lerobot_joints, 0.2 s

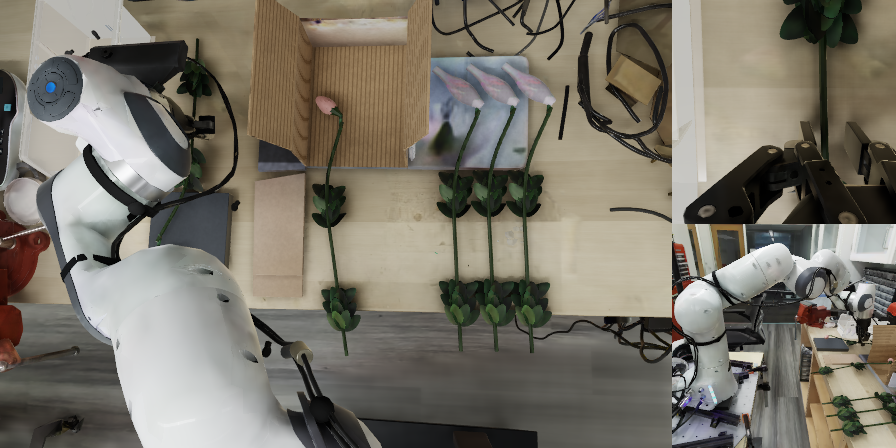R joints 18 63 16 -60 -23 129 -142, 720 357 25, 15 -2 -99, -1 -100 1, 29. Camera 469 -8 865, 12 15 -98, 2 -99 -15
{"j1.pos": 18.0, "j2.pos": 63.1, "j3.pos": 16.0, "j4.pos": -60.5, "j5.pos": -23.5, "j6.pos": 128.7, "j7.pos": -141.7, "grip.pos": 33}

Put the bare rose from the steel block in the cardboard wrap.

{"j1.pos": 18.2, "j2.pos": 64.9, "j3.pos": 16.1, "j4.pos": -58.2, "j5.pos": -23.8, "j6.pos": 130.0, "j7.pos": -142.8, "grip.pos": 33}
